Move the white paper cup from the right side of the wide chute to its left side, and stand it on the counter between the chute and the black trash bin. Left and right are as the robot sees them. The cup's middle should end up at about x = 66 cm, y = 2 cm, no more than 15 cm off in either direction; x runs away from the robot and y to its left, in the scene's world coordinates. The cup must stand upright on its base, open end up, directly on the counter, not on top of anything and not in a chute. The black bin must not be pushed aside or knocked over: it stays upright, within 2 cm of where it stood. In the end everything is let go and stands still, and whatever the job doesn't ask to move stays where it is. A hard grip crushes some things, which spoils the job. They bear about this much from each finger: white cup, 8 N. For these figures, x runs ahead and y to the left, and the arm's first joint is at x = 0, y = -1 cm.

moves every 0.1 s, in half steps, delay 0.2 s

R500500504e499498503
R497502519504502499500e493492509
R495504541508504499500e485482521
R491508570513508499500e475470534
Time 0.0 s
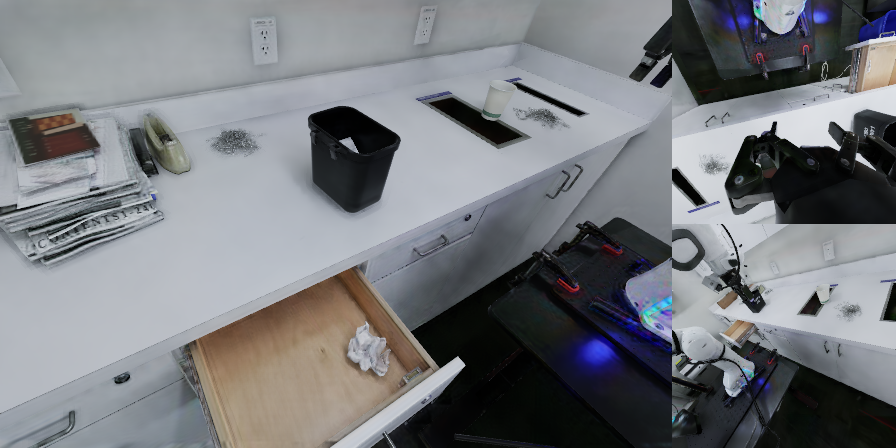C544 R655554410479598495410478462088e706484300

R489512597516512498500e462458551
R488516621519514494500e449448567
R488520643523516493500e437442585
R488522660525518492500e428438600
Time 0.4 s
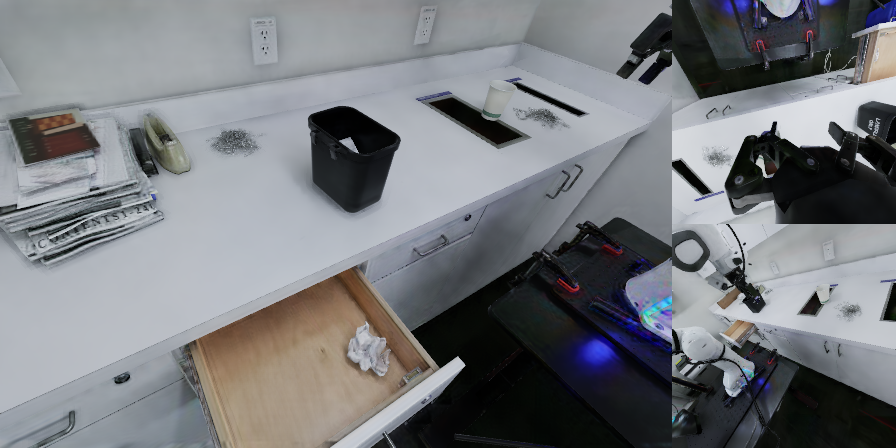C544 R653555421478597503409480464088e703480304

R489528672527518492500e423440614
R487536679529518491500e420444629
R485542685531516492500e418452640
R486550686532514494500e417462649
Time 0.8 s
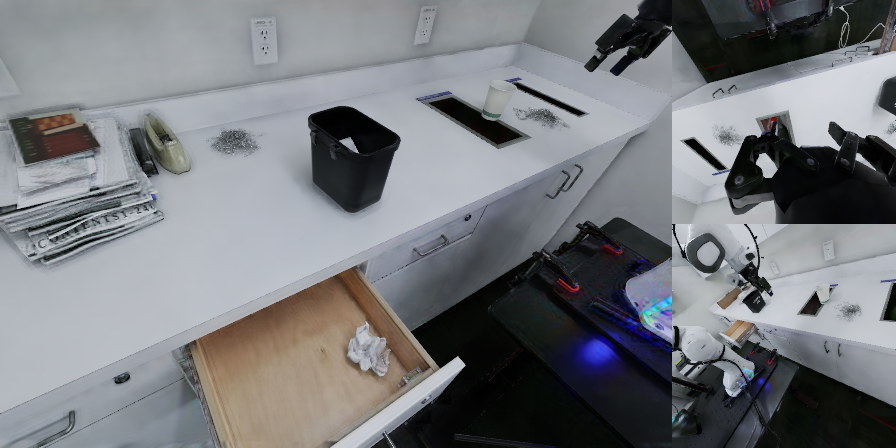C544 R651558440480596518406487468088e697474315

R485556685532514494500e418474657
R485562678533512496500e422486662
R481566669532512498500e427498664
R481570658532510500500e435512661
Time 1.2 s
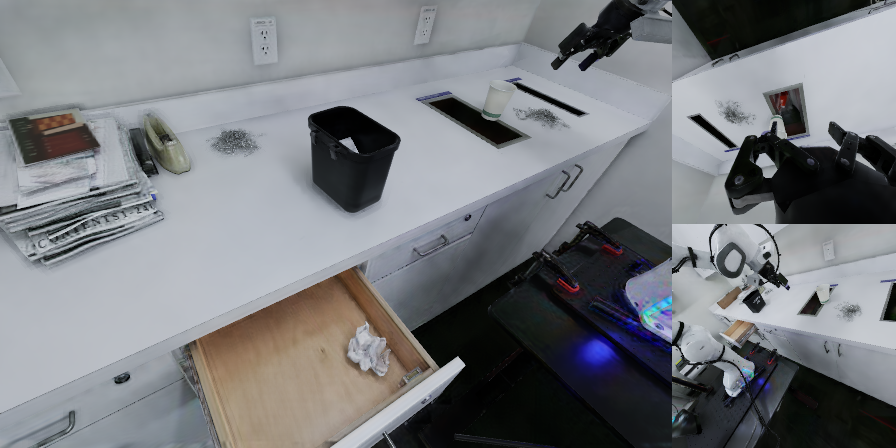C544 R649565465484592535404494472088e686469334

R482572645530508501500e442522657
R483572631529506503500e447532650
R484570616527506504500e456540640
R485566603527506504500e462544627
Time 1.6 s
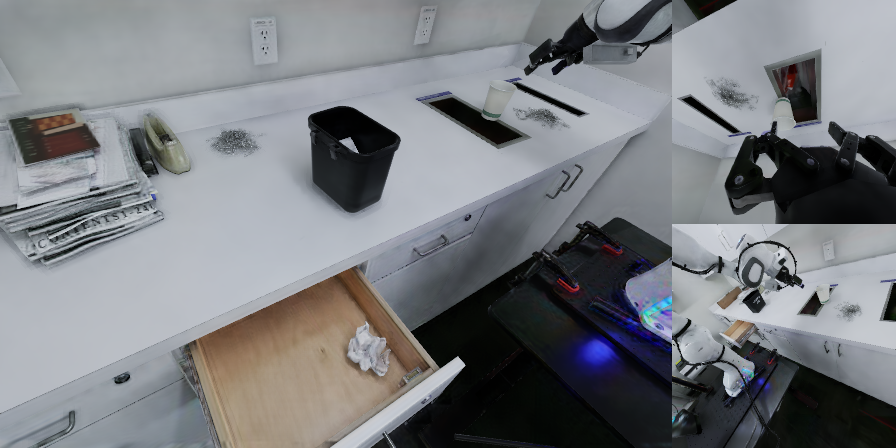C544 R646576485487585551403499476088e678469355

R488560589526504505500e470546613
R488552573524504506500e476546598
R492542561519502505500e483542582
R493530548515502505500e488534563
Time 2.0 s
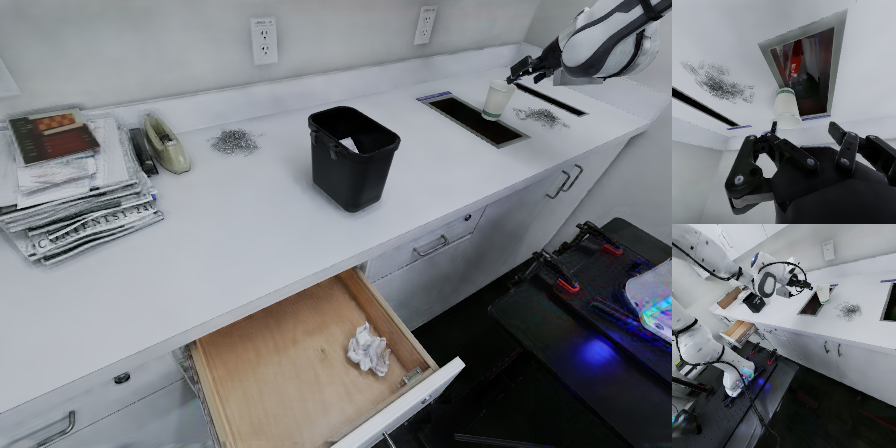C544 R644586497486578561402500478088e672474372

R495516536510502504500e495524543
R496502527508502503500e500514526
R497494520505502502500
R498490516
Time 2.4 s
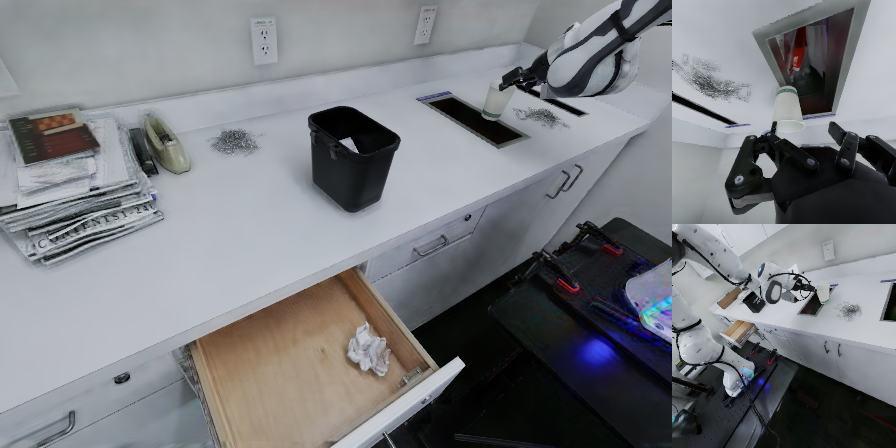C544 R644593502486574566402500478088e670479380

R501490513
R501492513
R502494510
R503498507
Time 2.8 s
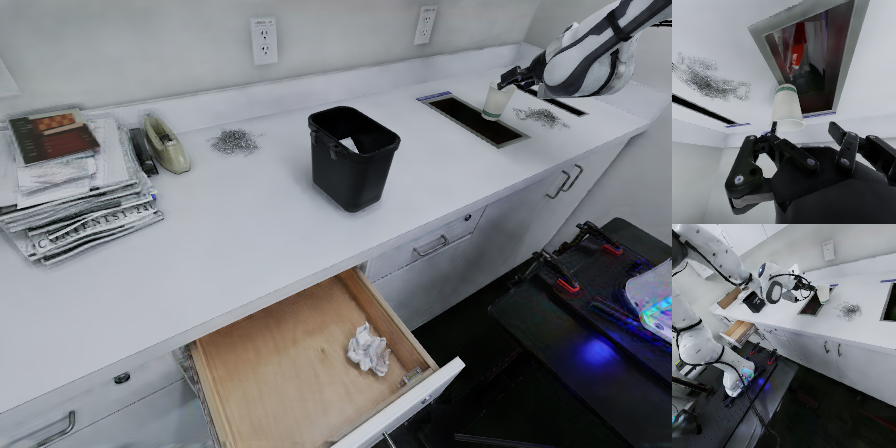C544 R643592504486573567402500479088e670480381

R501500504
hold
hold
hold
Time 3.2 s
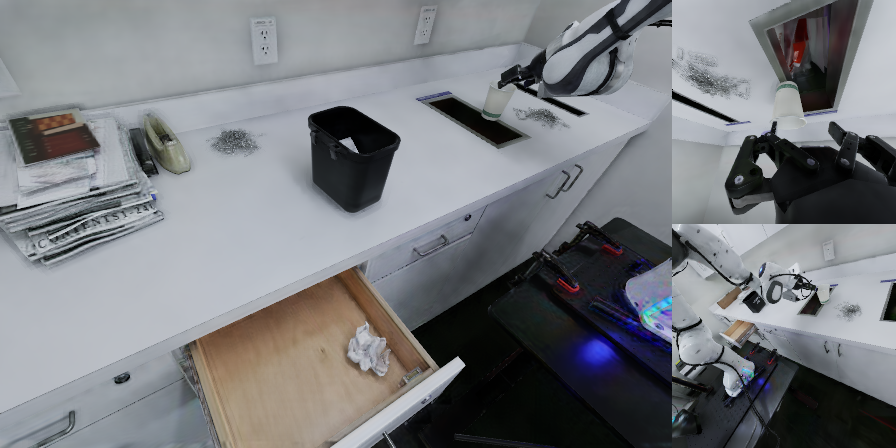C544 R643592505486572567402500479088e670480382

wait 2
R513512510
R525526520500502500500
R526550544500504500500
R520570561502504499500
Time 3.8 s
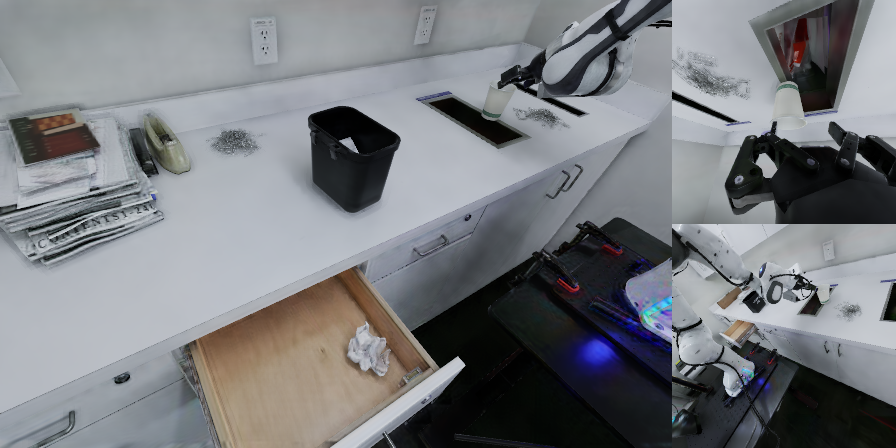C544 R644592505486572567402500480088e670481383

R504576569
R491576570
R488560561
R488546552
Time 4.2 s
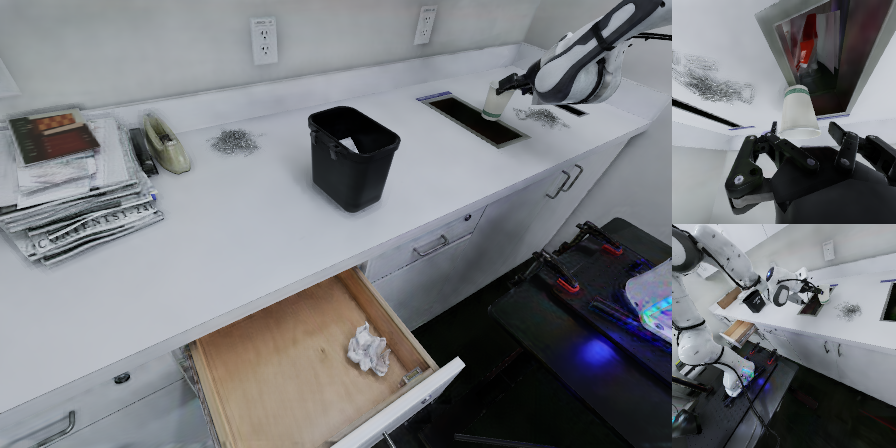C544 R647602513488573568402500482088e669487392

R492524535
R494510524
R496500512
R498498505
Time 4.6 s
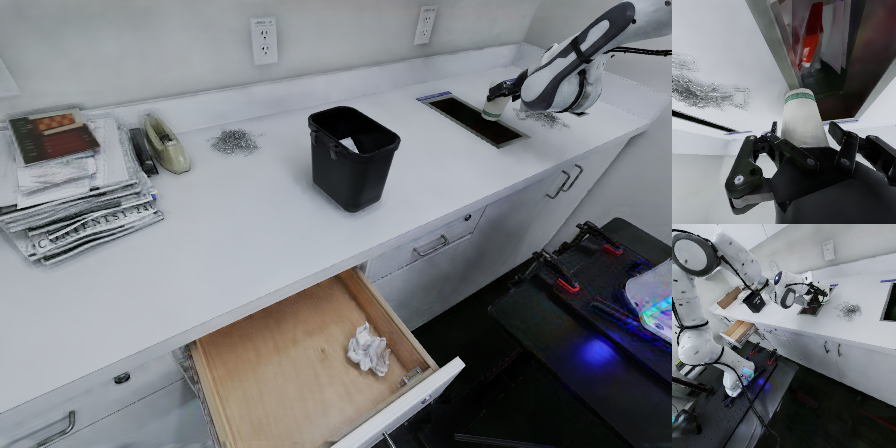C544 R646608518488572568402500482088e668493398

hold
hold
hold
R500500500500498500491
R500502500498500501491
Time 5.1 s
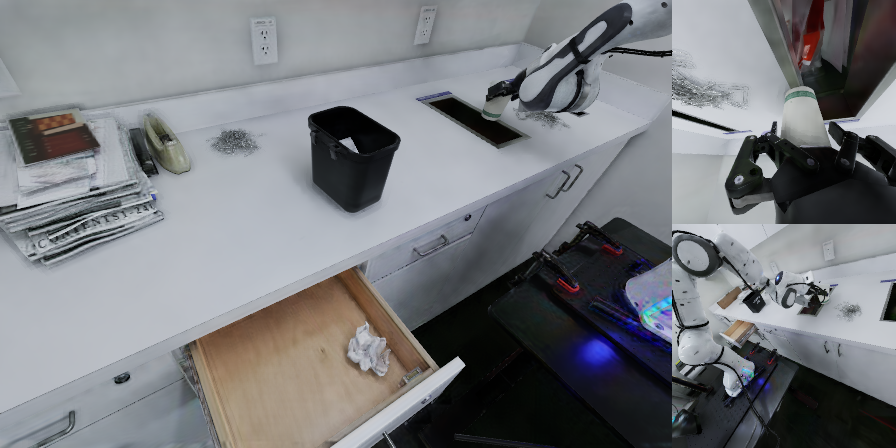C544 R646608519488572568402500482088e668494399

R503498501498502501494
R500494500
R500470500
R499450498
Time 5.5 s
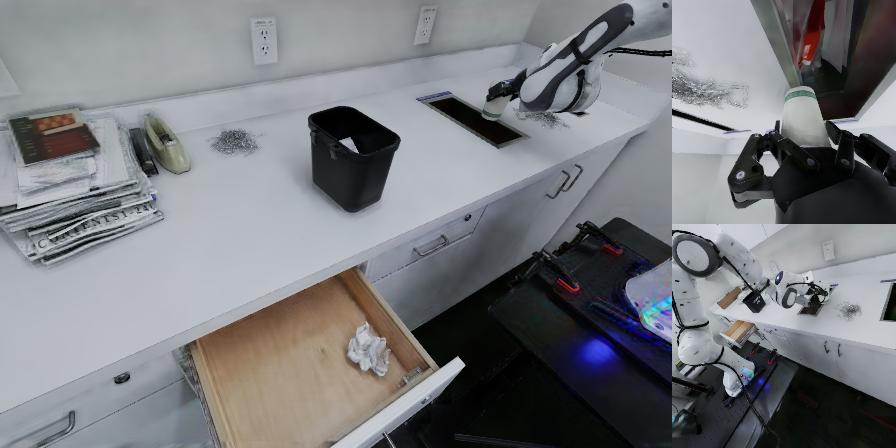C544 R646608519487572568402501481079e668494399

R498430494
R498418490
R499436486494500500500
R499460481494500500500
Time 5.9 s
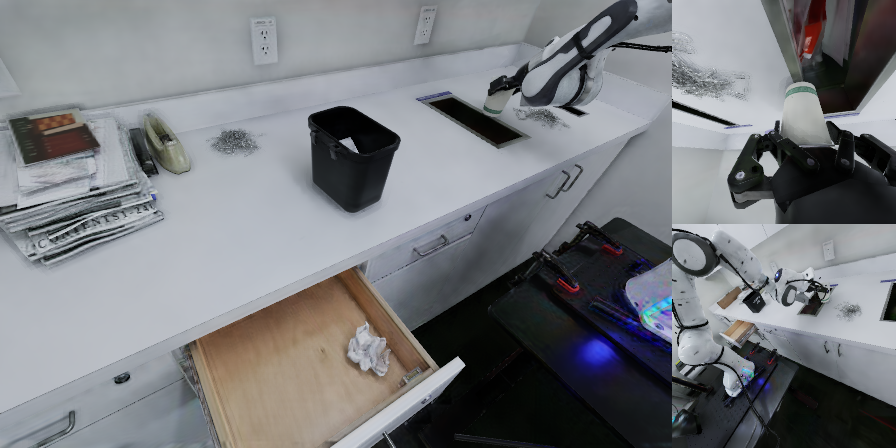C544 R646602521487570570402501482080e669492397

R499484477492500501500
R500500474491500499500
R502504473491502499500
R501502476492502501500
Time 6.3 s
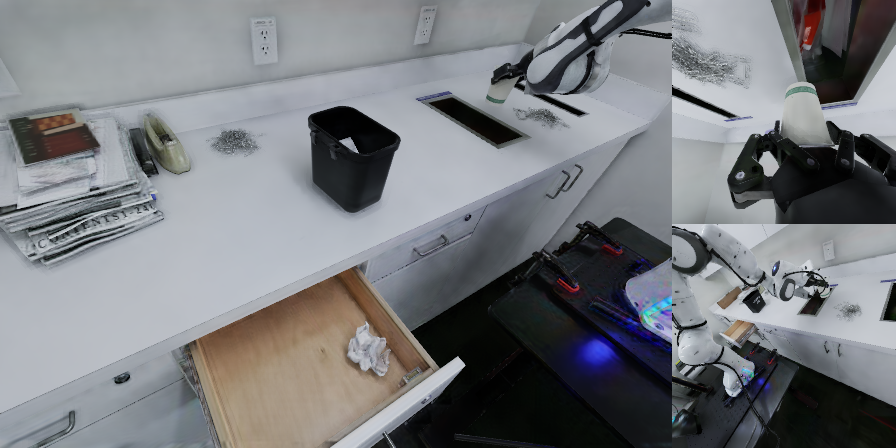C544 R646595522487570571402501481080e669489394

R500498478494502500500
R500496483
R498496490
R500498496
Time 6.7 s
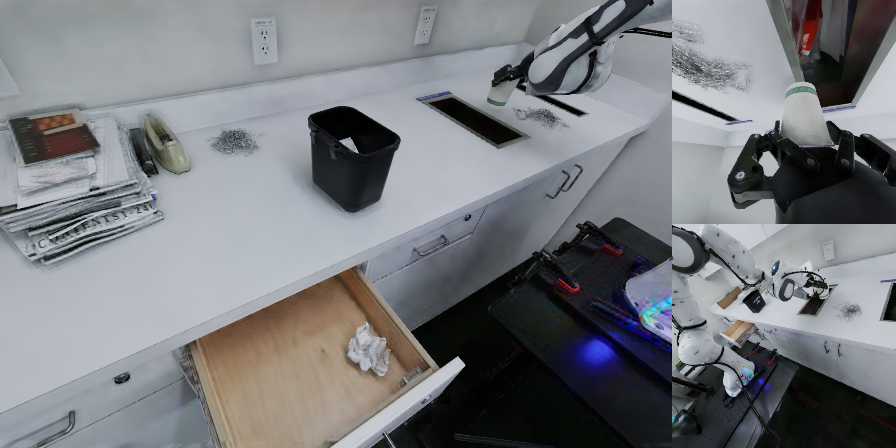C544 R646596520487572569402500482080e669488393

hold
hold
R501502504
R500502504
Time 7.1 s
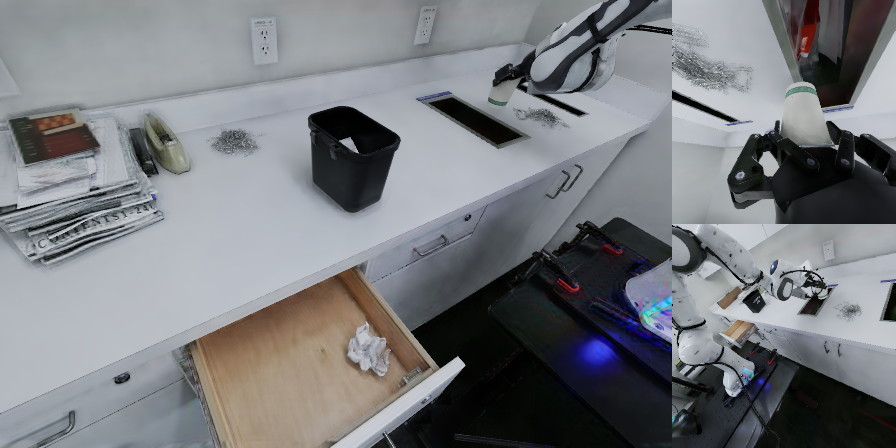C544 R646595519487572568402500482080e669487391

R498502505
R498502505
R500502504
R500502504
R500502504
R500502504
R500502504
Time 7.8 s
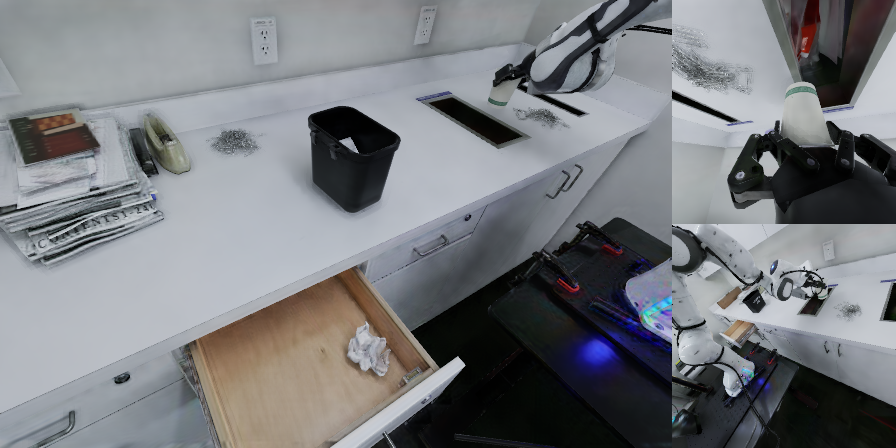C544 R646595519488572568402500482080e669487391

R485502495500496500500
R473502485502494499500
R446502468502488499500
R424500450502484499500
R404498431502478499500
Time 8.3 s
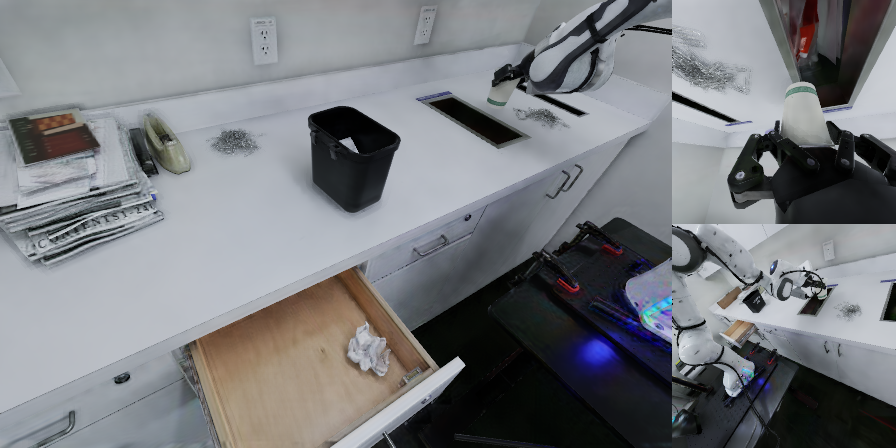C544 R643596518487573567402500481080e668487391

R389492415502476499500
R383486405504474499500
R383482400504472499500
R385482399504472500500
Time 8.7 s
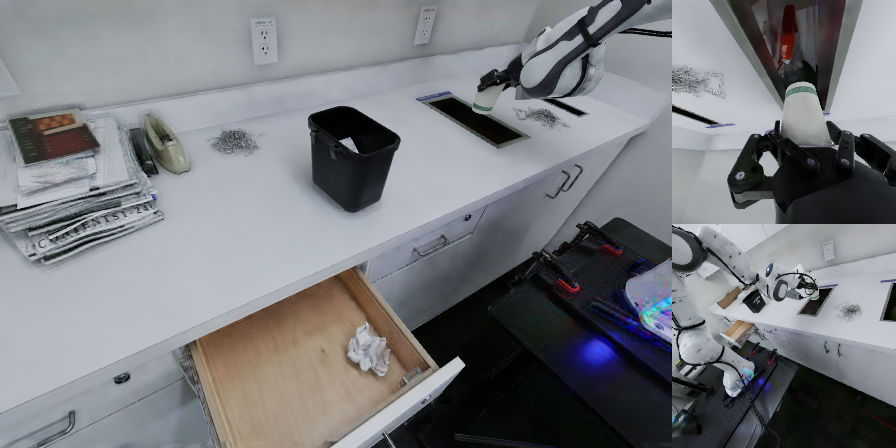C544 R629598510481573565404499473080e665486389

R389482400504472500500
R390484402506472498500
R389484404506472498500
R389486409506474498500
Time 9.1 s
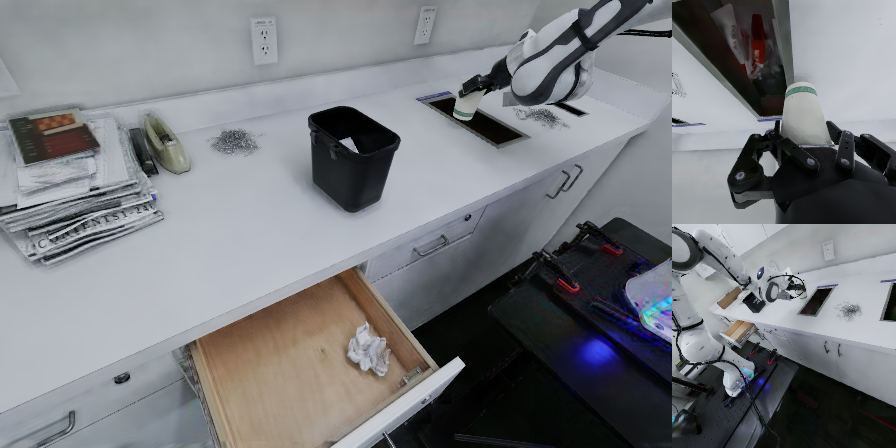C544 R609597497472573562408498460080e661484385

R391488414506474500500
R401494425506476500500
R411500434506478500500
R434516447506482500500
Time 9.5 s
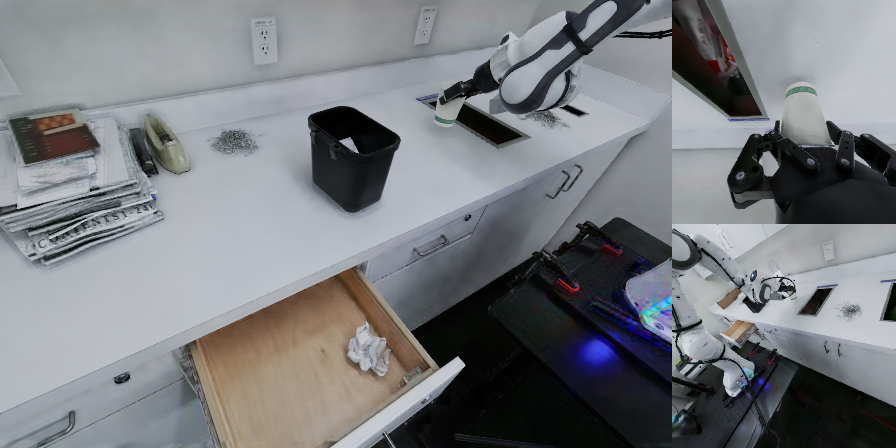C544 R591597484464573557414498449080e656483381

R446530457506486500500
R471542471506490500500
R486550482506494500500
R498542490506496500500
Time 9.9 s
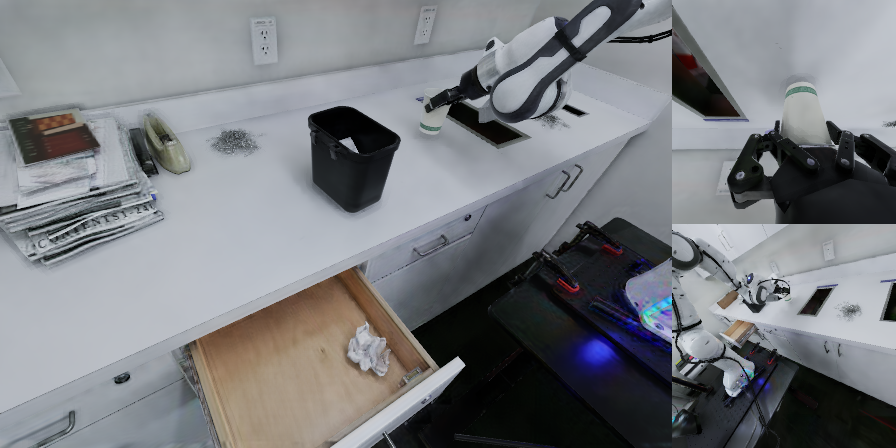C544 R579600475460574554419498442080e652483380

R502532495506496500500
R501516497507496502500
R497502499507496502500
R498496501507496502500
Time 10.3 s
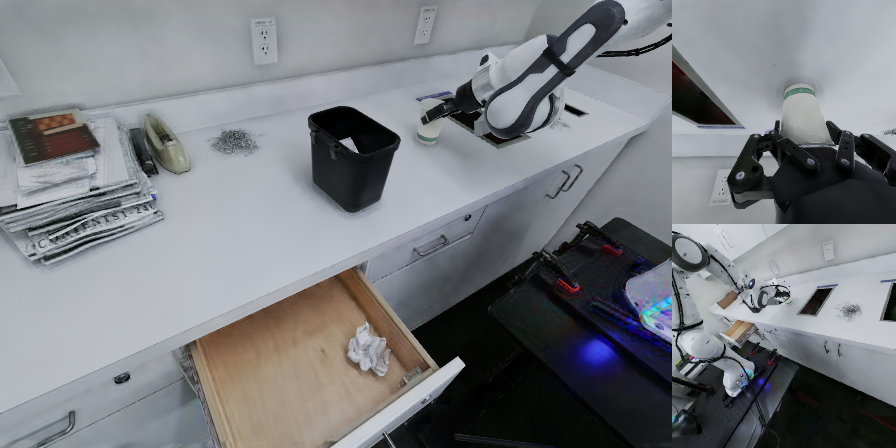C544 R579607473460574554419499441080e649487383

R498492501507496502500
R498492501507496502500
R497494499504496500500
hold
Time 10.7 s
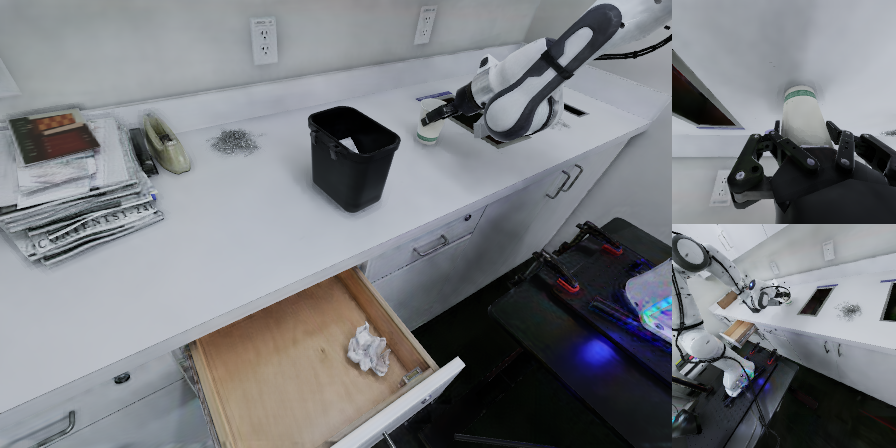C544 R579608473459573554419499441080e649487383

hold
hold
hold
hold
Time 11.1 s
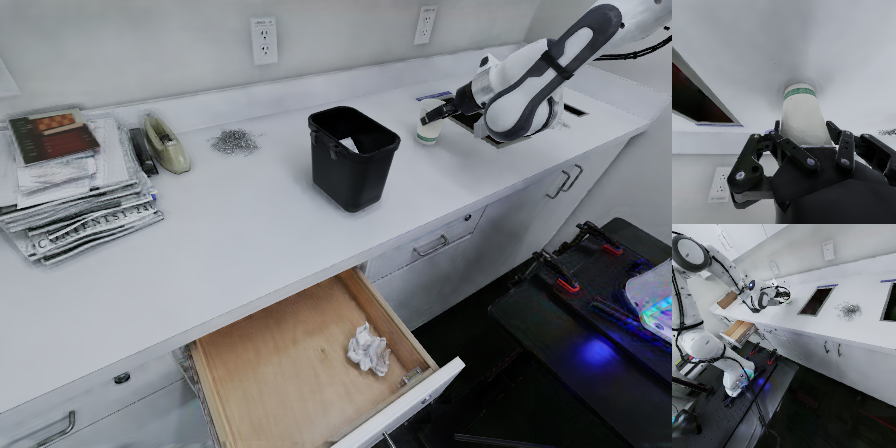C544 R578607473458572555420500440080e649487384

hold
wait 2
R500498500500500500508
R501496497500500500508
R510482487500500500506
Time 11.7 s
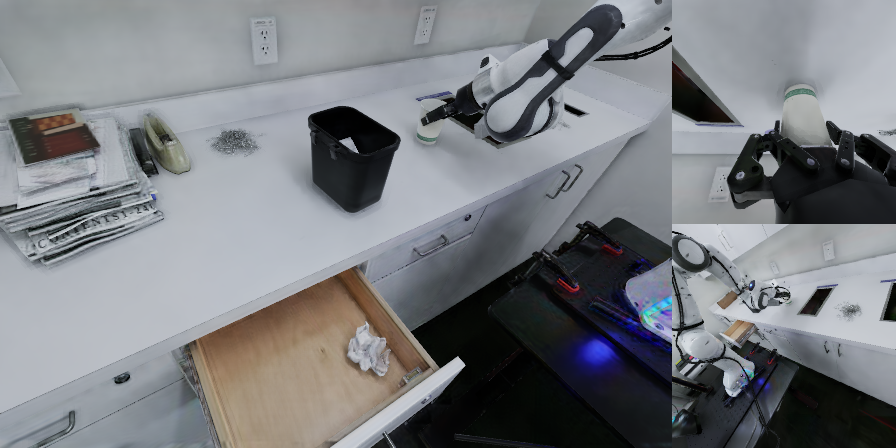C544 R579607473458572555420500440081e649487384

R516470476
R534444454
R550418435
R554412429
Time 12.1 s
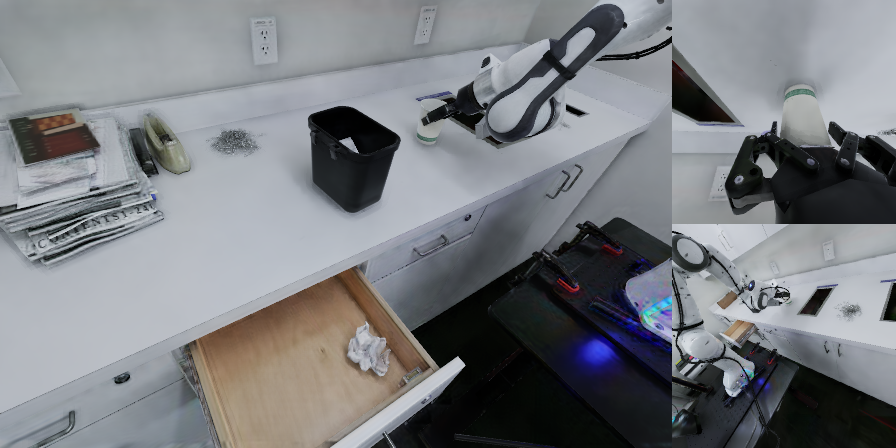C544 R579606472458572555420500440088e650486382

R556414429
R543440444
R529466460
R518486474493502498500
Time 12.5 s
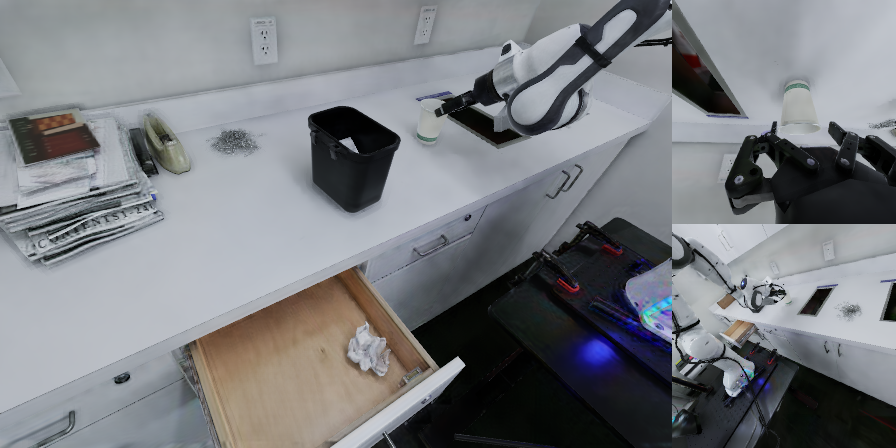C544 R585595465457570557421501439088e656479374

R509496484493502498500
R506498489493502498500
R503496492
R500494496
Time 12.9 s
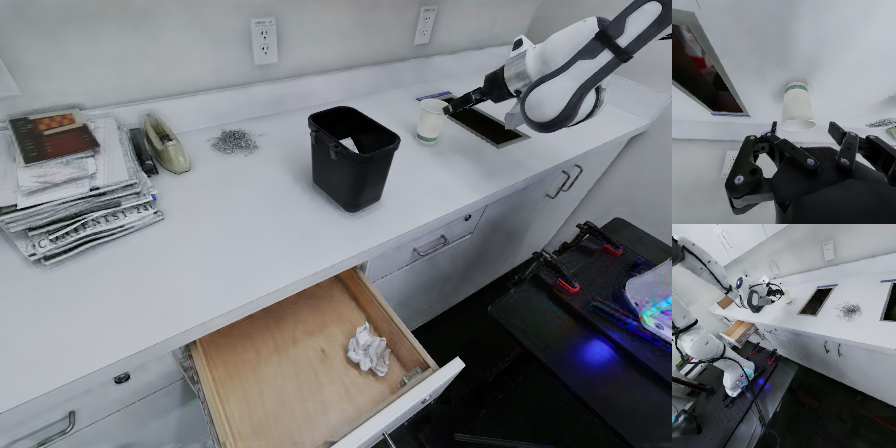C544 R587593462458571556421501439088e659476369

R501494497
hold
hold
hold
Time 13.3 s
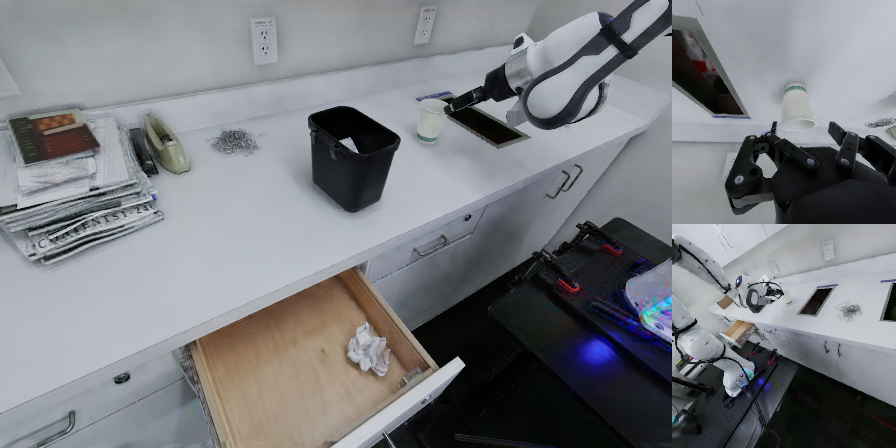C544 R588592461459572555420500440088e660475368

hold
hold
hold
hold
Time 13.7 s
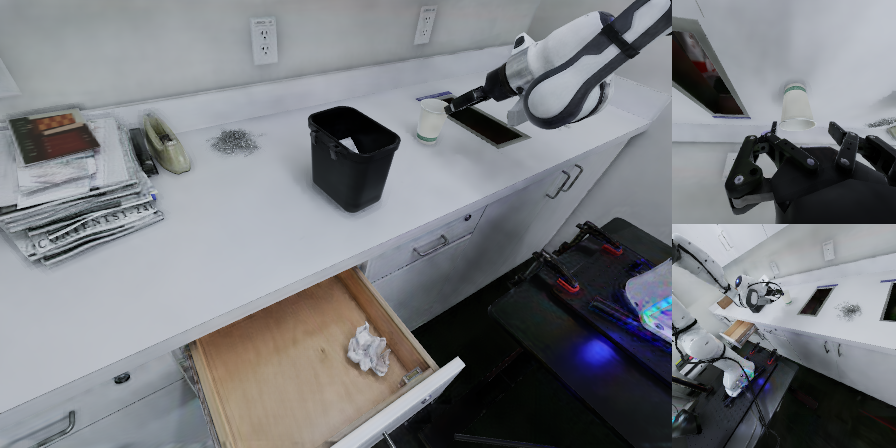C544 R588592461459572555420500440088e660475368

hold
hold
hold
hold
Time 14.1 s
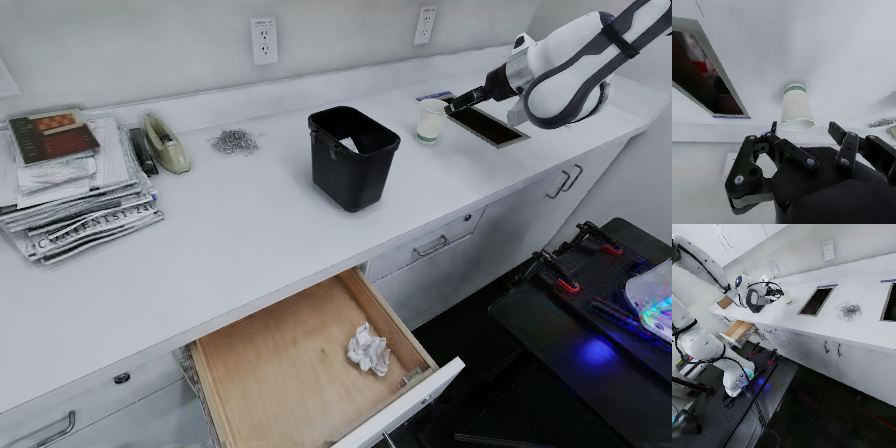C544 R588592461459572555420500440088e660475368

hold
hold
hold
hold
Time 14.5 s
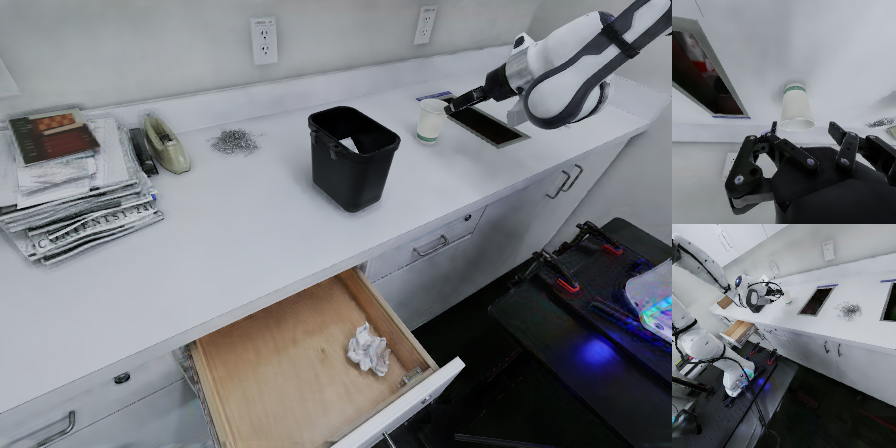C544 R588592461459572555420500440088e660475368

done
